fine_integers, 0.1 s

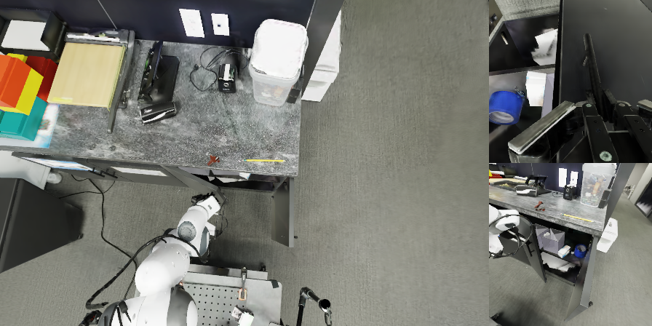R 663 93 -156, 48 -3 -88, 8 100 1, 13. Camera 538 -96 1039, 25 4 -97, 14 -99 0
66320,9317,-15593,1101,26415,-100,1315

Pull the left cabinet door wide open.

62587,11089,-15588,1462,26528,-335,10
